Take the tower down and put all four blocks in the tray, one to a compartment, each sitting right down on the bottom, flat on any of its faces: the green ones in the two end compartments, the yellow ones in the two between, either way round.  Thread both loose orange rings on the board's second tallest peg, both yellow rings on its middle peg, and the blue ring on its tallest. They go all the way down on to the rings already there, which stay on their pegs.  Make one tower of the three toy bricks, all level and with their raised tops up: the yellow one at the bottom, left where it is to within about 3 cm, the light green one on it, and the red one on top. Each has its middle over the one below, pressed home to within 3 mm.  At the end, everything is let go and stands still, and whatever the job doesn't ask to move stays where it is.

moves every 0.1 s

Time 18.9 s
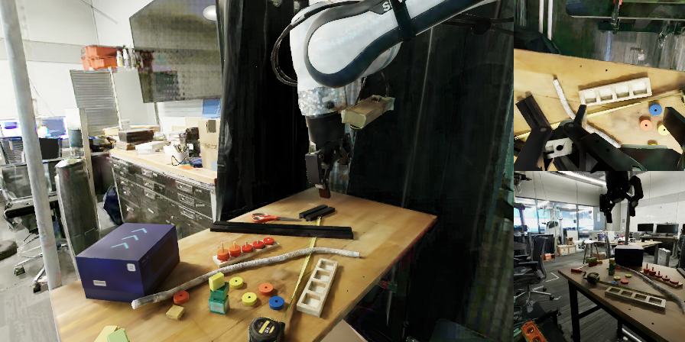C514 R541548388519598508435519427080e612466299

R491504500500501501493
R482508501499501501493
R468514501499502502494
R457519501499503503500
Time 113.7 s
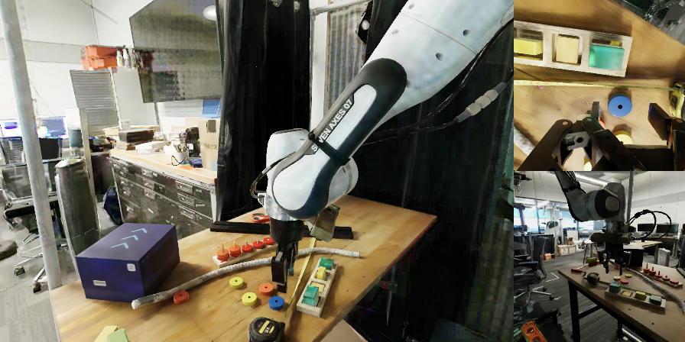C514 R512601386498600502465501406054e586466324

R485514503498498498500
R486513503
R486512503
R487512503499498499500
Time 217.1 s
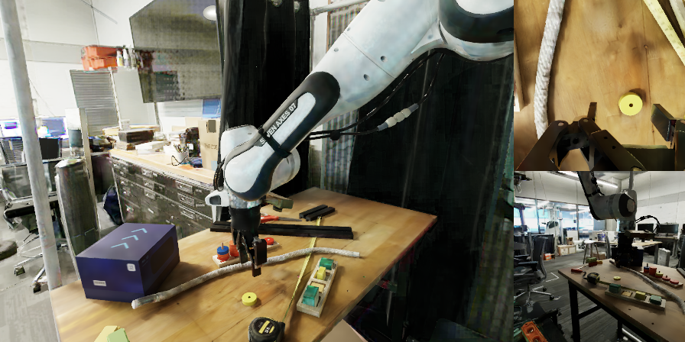C514 R492601398503600499550497414059e574474342

R494512484501501504500
R493511486501500504500
R492509487501500504500
R492508489501500504500
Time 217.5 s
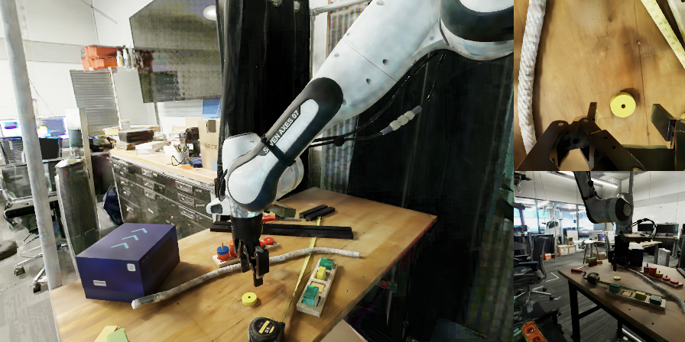C514 R493604394503600499550497414059e574474342

R492507491501500504500
R491506492502500504500
R491506492502500504500
R491505492502500503500
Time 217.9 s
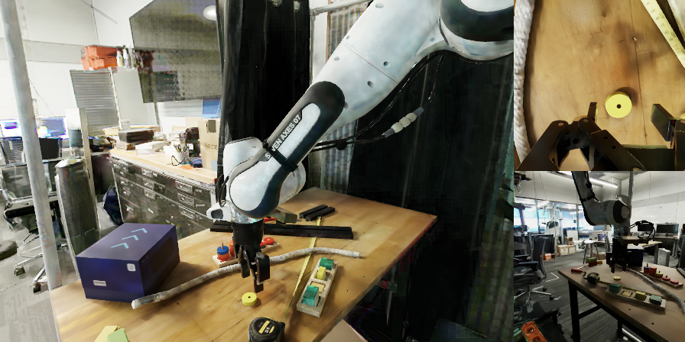C514 R493606393502600499550498413059e573474341

R491503494501499503500
R491501497502499503500
R491500500502499503500
R491500500502499503500
R491500500502499503500
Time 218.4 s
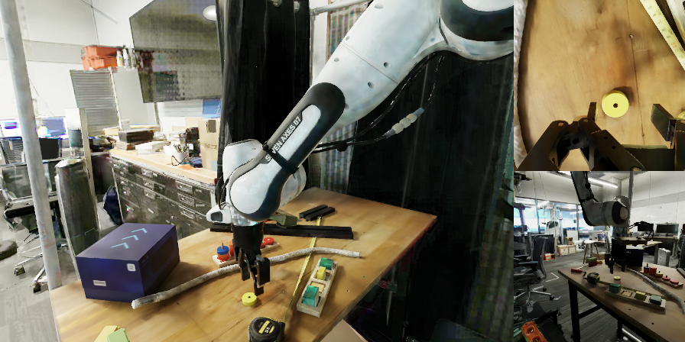C514 R493607391502600499550498413059e573474341

R491500500502499503500
R493500500501500503500
R496500500
R498500501
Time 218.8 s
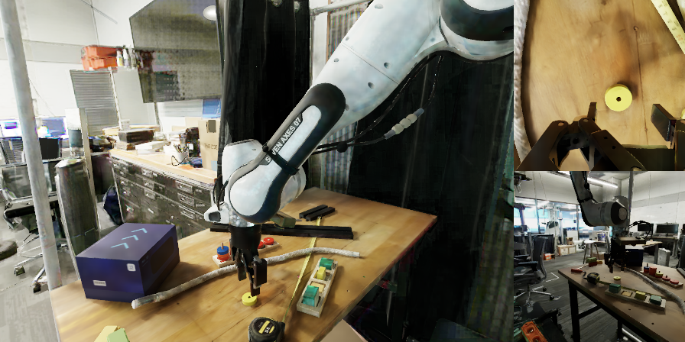C514 R491607391500600500550500414059e573474341

hold
R501500502
R501500502
hold
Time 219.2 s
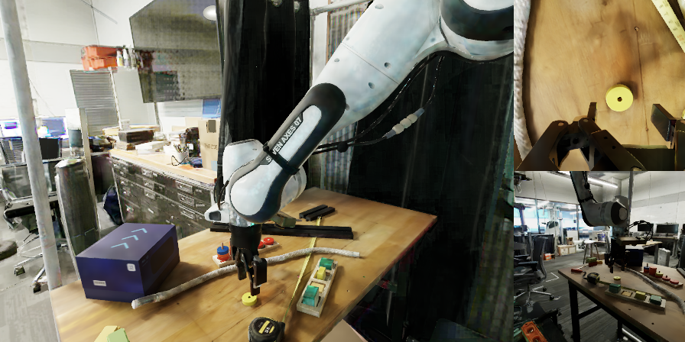C514 R491607391499600500550500413059e573474341

hold
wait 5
R500509500e496503505
R499525500e490509513
R499533500e487512517
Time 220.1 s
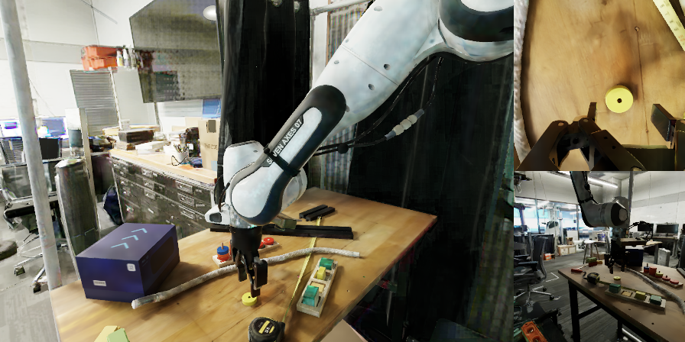C514 R491609391499600500550500414059e573474342

R499529500e488512515
R499521501
R498510503
R498503504
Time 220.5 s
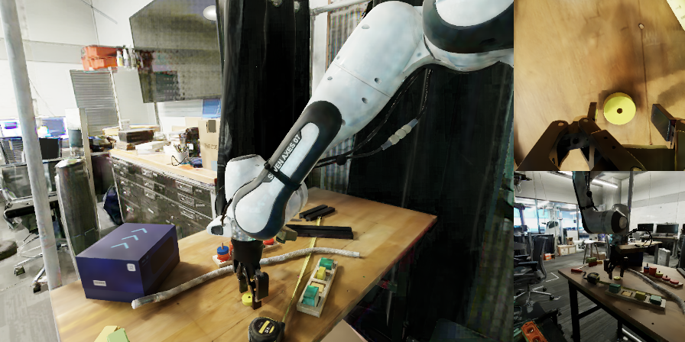C514 R491615390499600499550499414059e571477345

R498500504
R498500504
R498500504
R497500503
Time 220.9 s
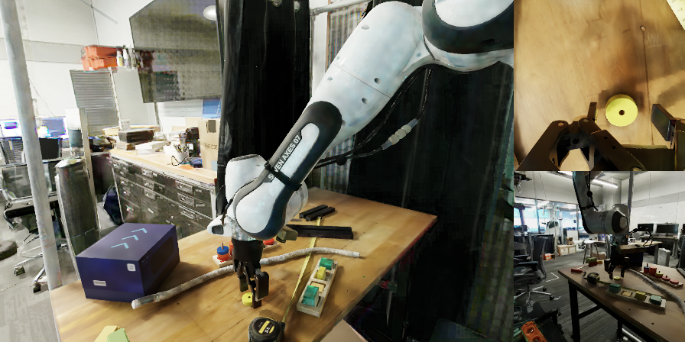C514 R491615391499600499550500413059e571477345

R497500501
R497501500
hold
hold
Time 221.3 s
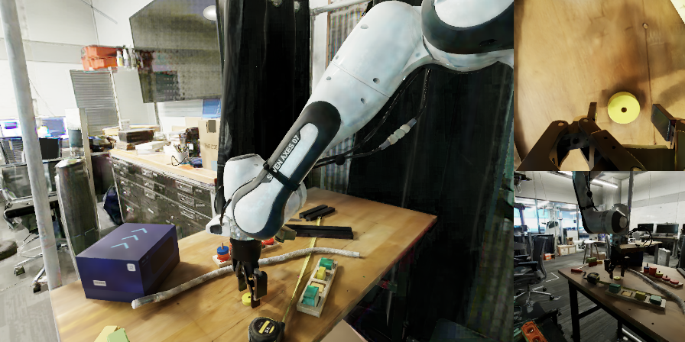C514 R490615391499600500550500413059e570477345

hold
hold
hold
hold
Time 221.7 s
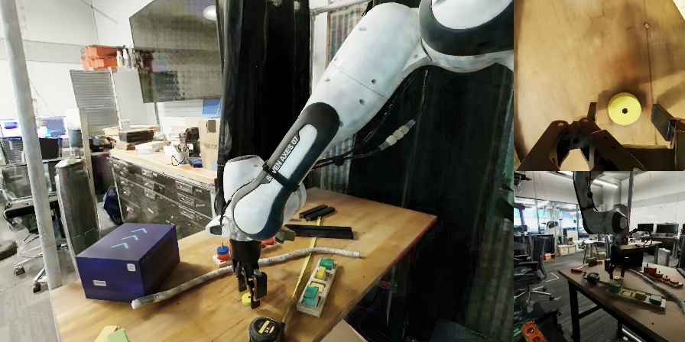C514 R490615391499600500550500413059e570477346

hold
hold
R501499500500499500460
R501499500500499500460
R501499499500499500460
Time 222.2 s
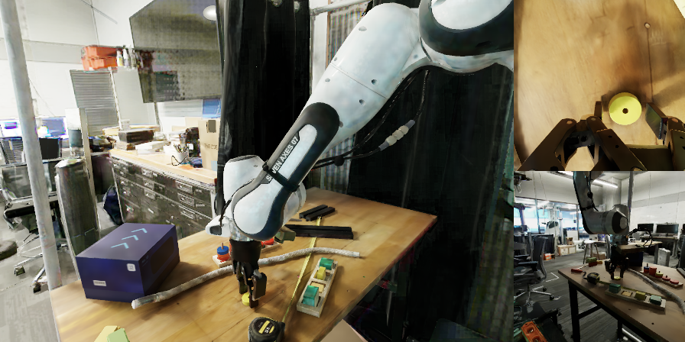C514 R490615391499600500550500413043e570477346

R501499499500499500460
R501499499500499500461
R501499499500500500465
R501499499500500500465
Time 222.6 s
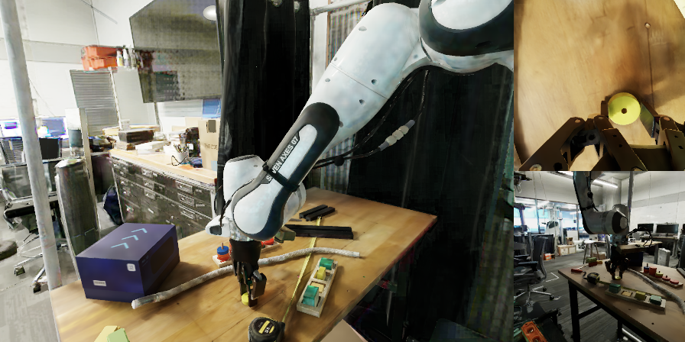C514 R490615391499600500550500413035e570477345

R501499499500500500465
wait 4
R503493498
R504487497
R502475505
R501464513
R499454526
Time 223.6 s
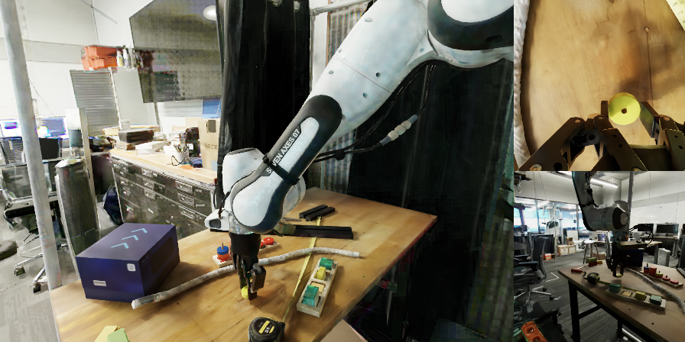C514 R490610393500600501550501414035e572476344

R495448537
R492458544
R491470546
R490483543497499500490
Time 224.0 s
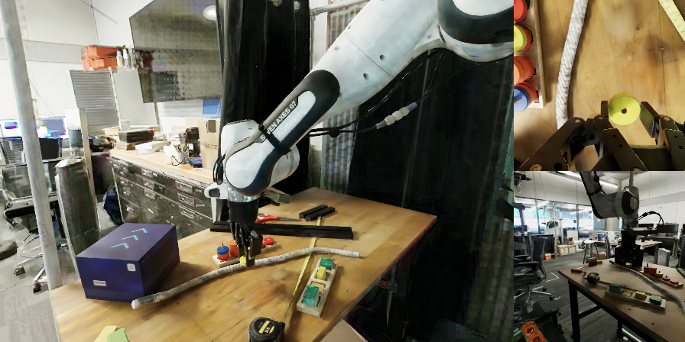C514 R489596406500600503550503413035e574475344

R489495544496499500490
R487503547496499500490
R487507547496500500490
R487510550497500500490
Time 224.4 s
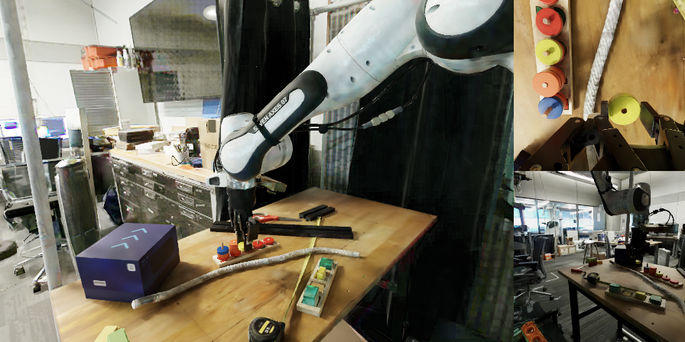C514 R487594418499600502550502413035e572478349

R487511551
R487511549
R489510538
R491511533
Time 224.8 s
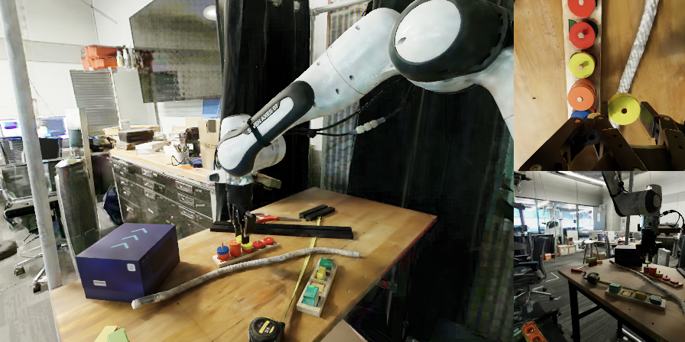C514 R485596430499600501549502413035e569484357

R492511529
R493511527
R494510524
R495510521
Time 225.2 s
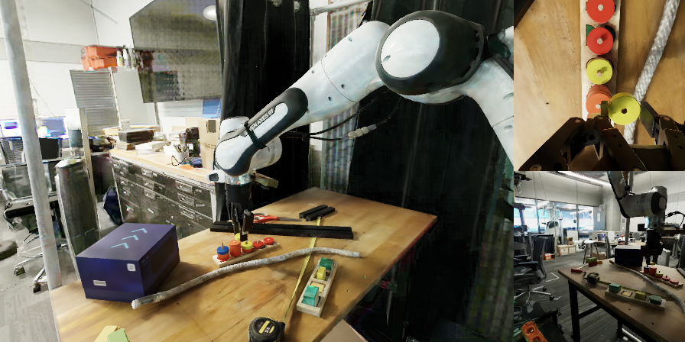C514 R484597436499600501549501413035e567488361

R496509519
R497509517
R497508516
R498508516
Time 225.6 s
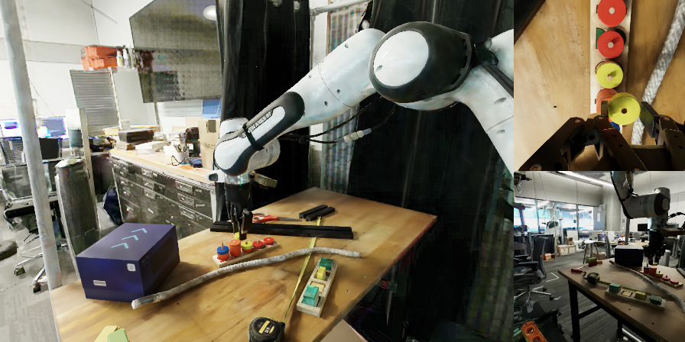C514 R483598439499600501549501413035e566491363

R498508515
R499508512
R499507509
R499507507
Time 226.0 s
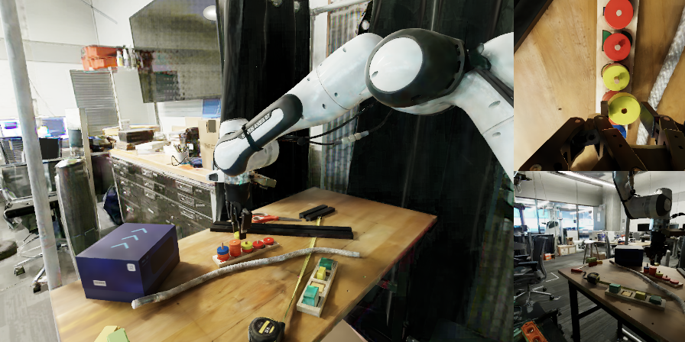C514 R482598441499600501549501413035e565492364

R500506506
R500505505
R500505505
R500505504
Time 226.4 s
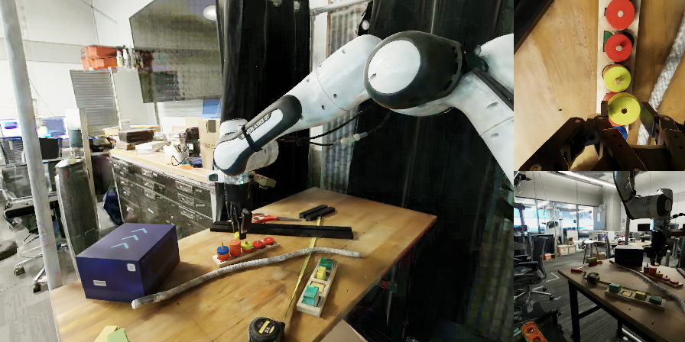C514 R482599442499600500550501413035e565493365

R500504504
R500503502
hold
hold
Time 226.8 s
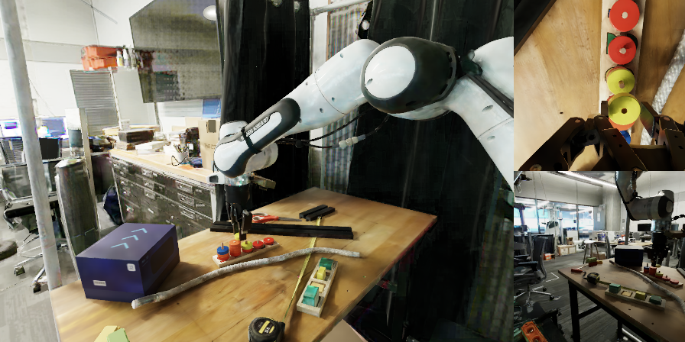C514 R482600443500600500550500413035e564494366

R500498499
R500498499
R500499498
R500499498
R500499498
R500499498
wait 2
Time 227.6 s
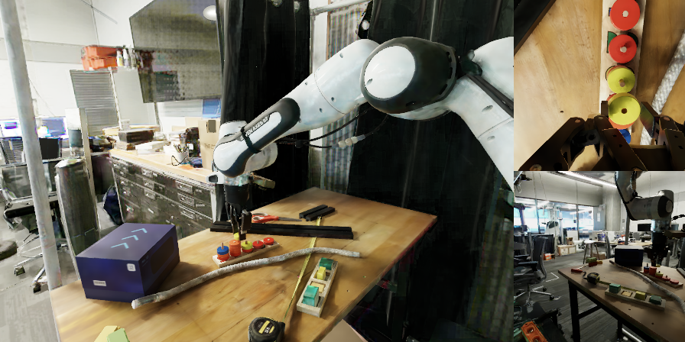C514 R482600442500600500550500414035e564494365

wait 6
R504501501
R506502502
R507503502
R509505503
R509506503
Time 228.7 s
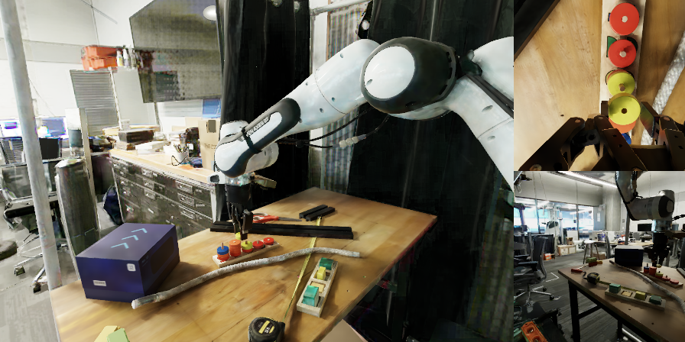C514 R483600443500600500550500413035e564494366

R509506503
R509506503
R509506504
R508505504
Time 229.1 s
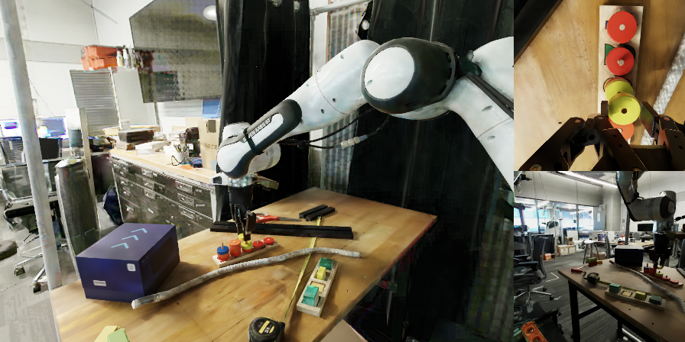C514 R486601444501600500549499413035e565494366

R506505503
R503504502
R501503501
R500503501
R500503501
R500503502
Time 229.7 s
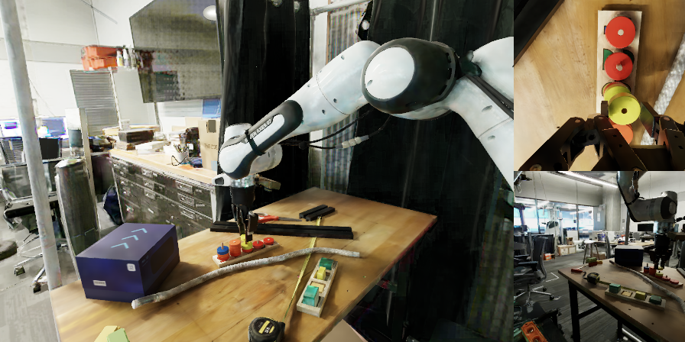C514 R487602444502600499550499413035e565494366

R500503502
R500502501
R499501500
R498501499
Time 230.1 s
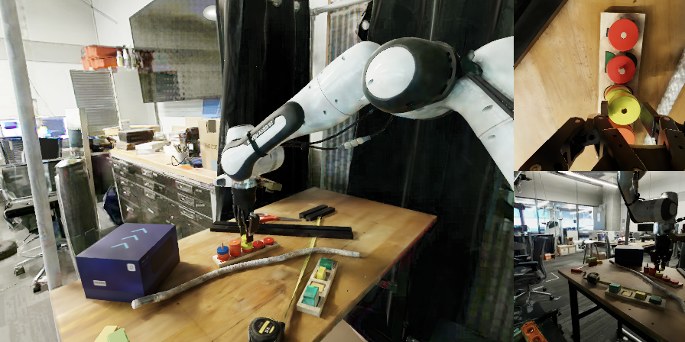C514 R488603445500600500550500413035e566494366

R498500498
R498500499
R499501500
hold
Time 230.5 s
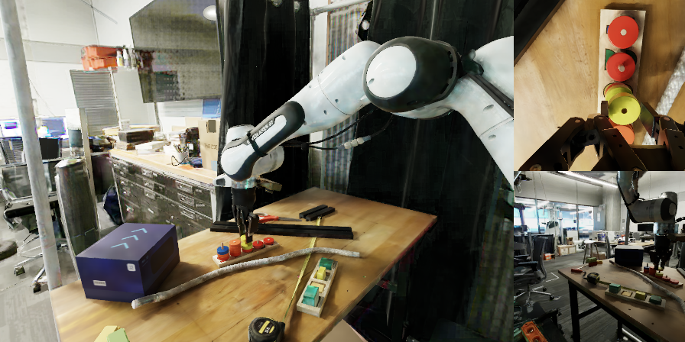C514 R487603444500600500550500414035e566494366

hold
R500502500
R499502500
R499503500
R499503500
R499503501
R499503501
R499503501
R499503501
R499503501
R499503501
R499503501
R499503502
R499503502
R499502502
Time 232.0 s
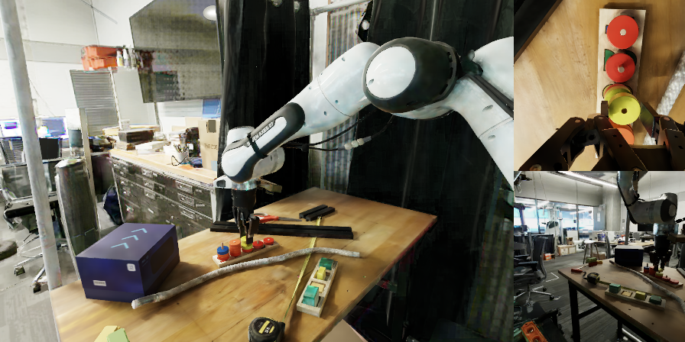C514 R487605444500600500550500414035e566494366

R499502502
hold
hold
R499500502
hold
R499501501
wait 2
R500501501
R499501501
R499501501
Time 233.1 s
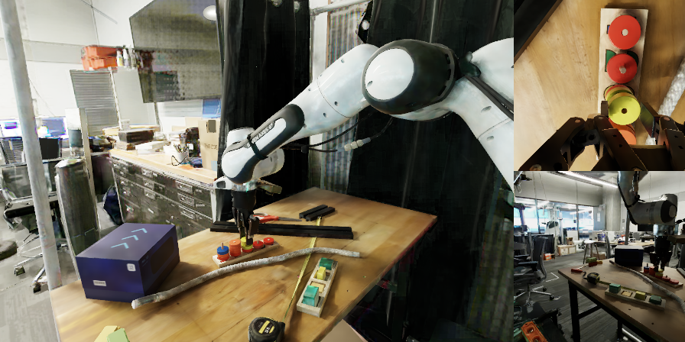C514 R487605445500600500550500414035e566495367

R500501500
R500502500
R500502500
R500503500
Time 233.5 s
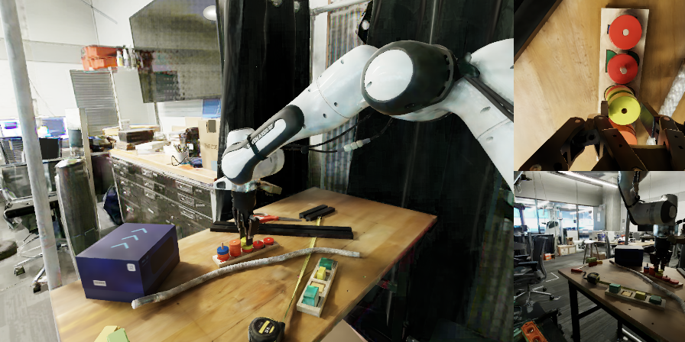C514 R487606445500600500550500414035e566495367

R500504500
R499504500
R500503500
R500502500
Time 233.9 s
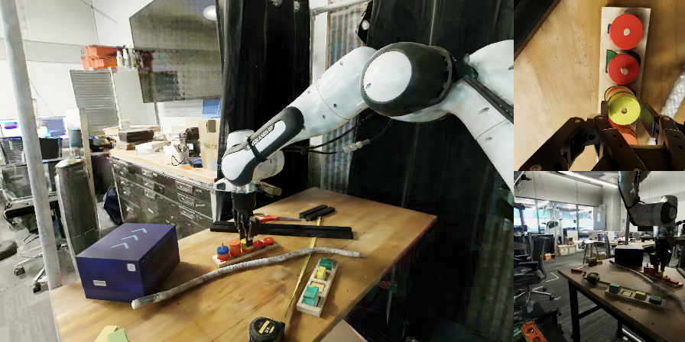C514 R487607445500600500550500414035e565496367

hold
hold
hold
R500500500500500500514
R500500500500500500513
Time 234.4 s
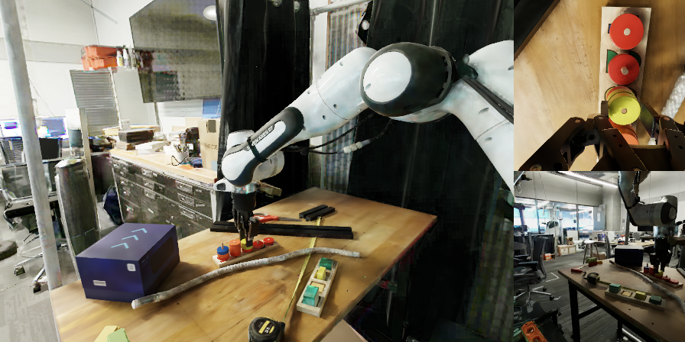C514 R487607445500600500550500414038e565496367

R500500500500500500513
R500500500500500500509
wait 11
R500497499
R501493498
R501488498
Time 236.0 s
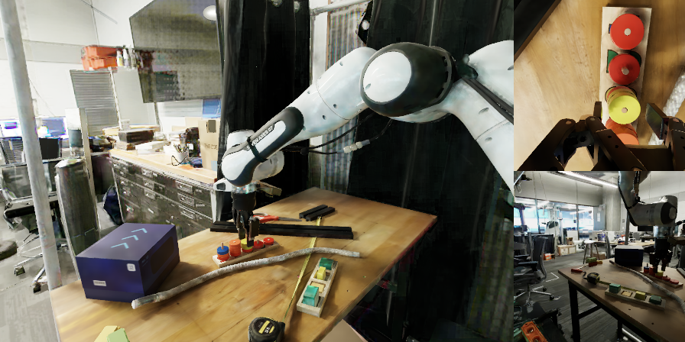C514 R487607445499600500550500414049e565496367

R502482497
R495471484500499500529
R487462470499498499529
R482463457498497499527
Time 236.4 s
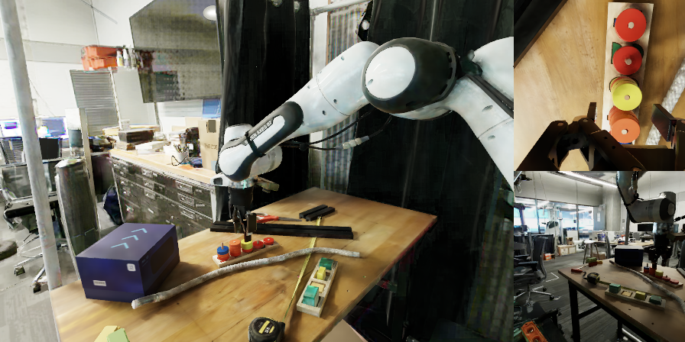C514 R483601444498600502551503414064e565494365

R480469447498497498518
R482477444497498498510
R486486443497498498500
R489491444497498498500
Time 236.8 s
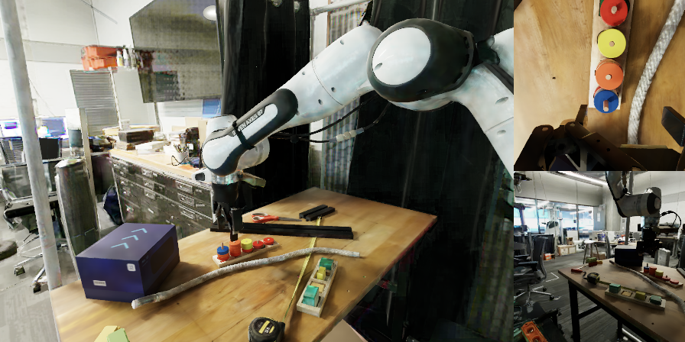C514 R473595431498600502554503416078e563490360

R490494445497499498500
R497494459498499498500
R496495460
R494495459
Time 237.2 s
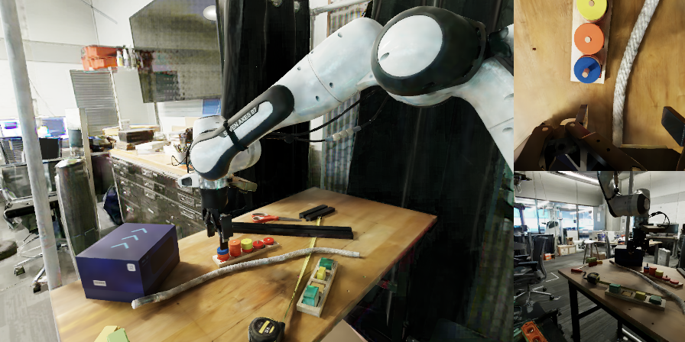C514 R468595420499600501555501417078e562488356

R490495454499499499500
R494495462
R492495461
R491495460
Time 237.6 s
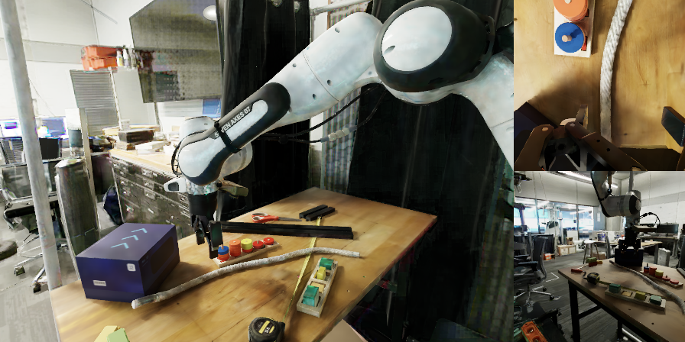C514 R463595410499600500556500417078e560487353

R488495456500499499500
R493496465
R492496464
R492496463500498499500
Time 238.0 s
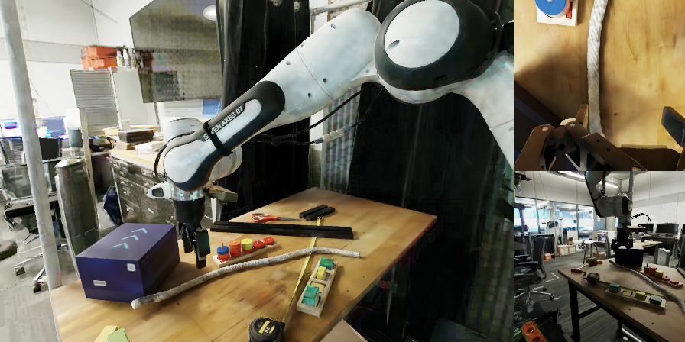C514 R457595399499600499557500418078e558487351

R489496459
R494496467
R492496466
R491496464501499499500
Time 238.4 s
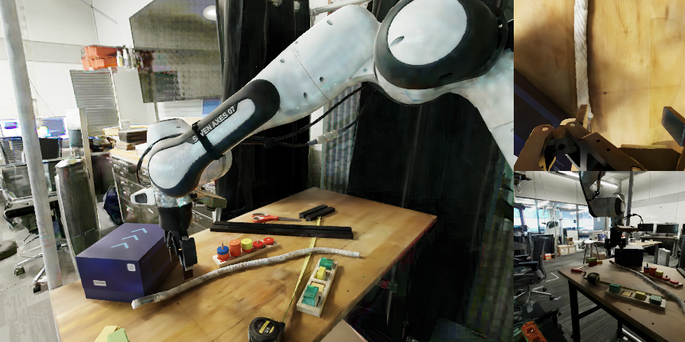C514 R451594389499600499558500419078e556487348

R488497460
R493497468
R491498467501498499500
R489498466
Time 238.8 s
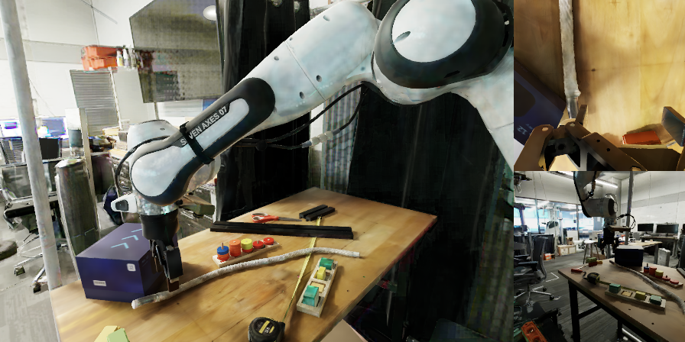C514 R446594379499600499559500419078e554487345

R485498461501498499500
R489499470
R487501468
R484502468500498499500
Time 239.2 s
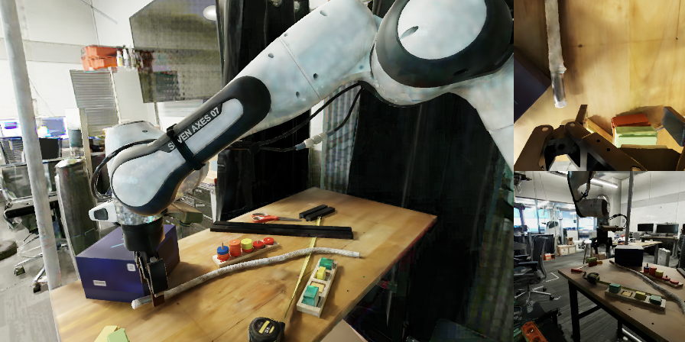C514 R442594369499600500560501420078e552487342

R481503466
R484503472
R486504475
R489504480
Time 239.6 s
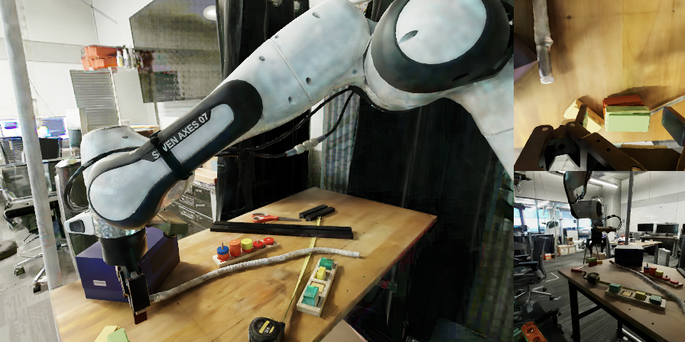C514 R437595360499600500561501421078e549489341

R490504482500499499500
R491504484
R492503486
R494502488
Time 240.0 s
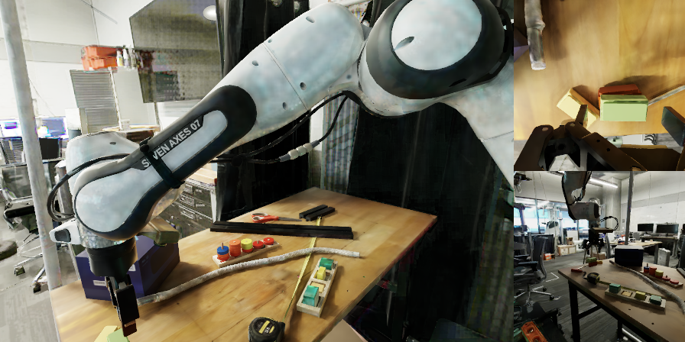C514 R434596355499600500562501422078e547490340

R495502490
R496501491
R496501491
R496501491
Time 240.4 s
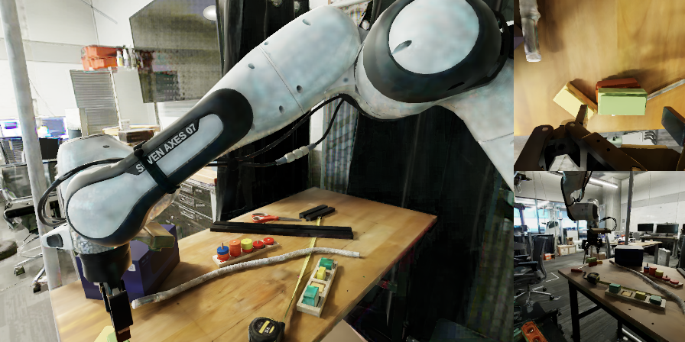C514 R433597353499600500562501422078e545491339

R497500493
R499500495
R500499497
R501499498
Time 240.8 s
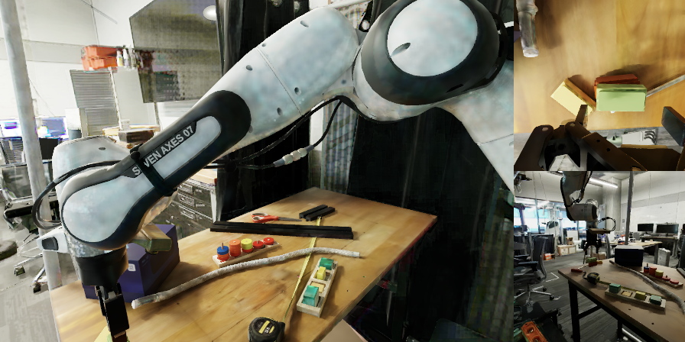C514 R432598352499600500562501422078e545492339

R501499499
R501499499
R502499498
R502499499
R503499500
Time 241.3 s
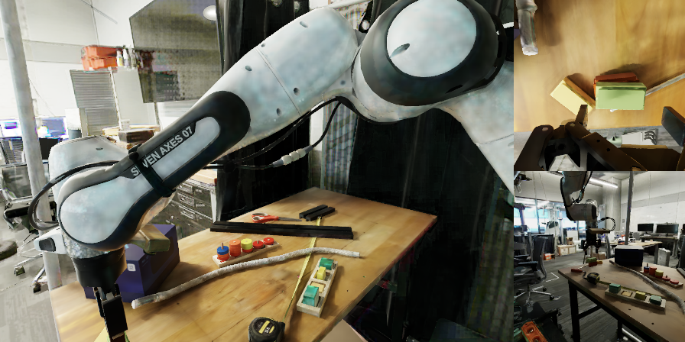C514 R431598351499600501562501422078e544492339

R502499501
R502499501
hold
hold
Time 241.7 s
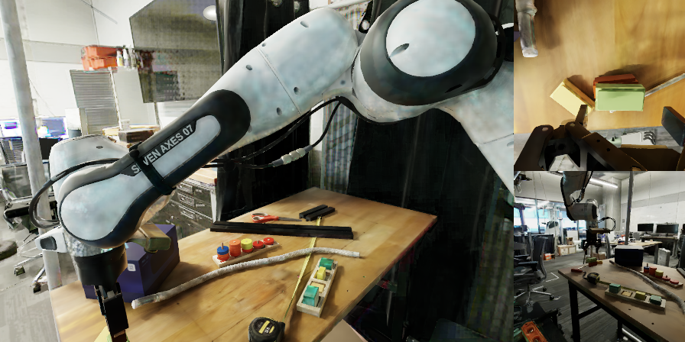C514 R432597352500600500562500421078e545492339

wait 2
R499505500
R498509501
R498516502
R496520502
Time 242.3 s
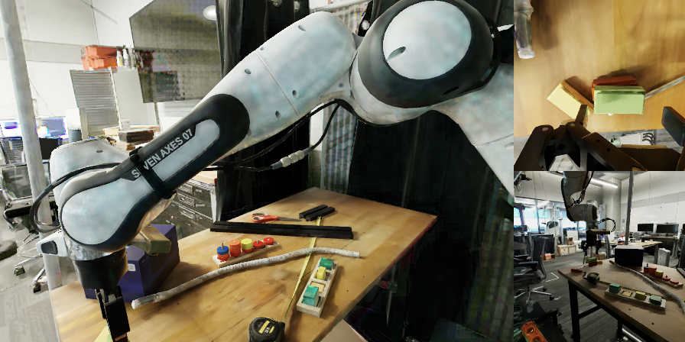C514 R433600351501600500562499422078e544493340

R495518502
R494517502
R493514502
R493512502
